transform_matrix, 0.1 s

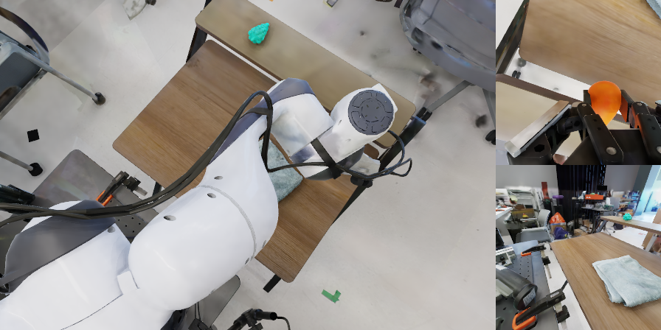R 769 -220 148, 29 11 -95, -46 89 -4, 36. Camera 381 -259 948, 22 18 -96, 64 -77 0
matrix: -0.838 -0.461 0.293 0.769 -0.448 0.887 0.114 -0.220 -0.312 -0.036 -0.949 0.148; gripper: 0.036

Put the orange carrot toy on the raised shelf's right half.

matrix: -0.919 -0.224 0.325 0.798 -0.218 0.974 0.057 -0.202 -0.329 -0.018 -0.944 0.179; gripper: 0.000
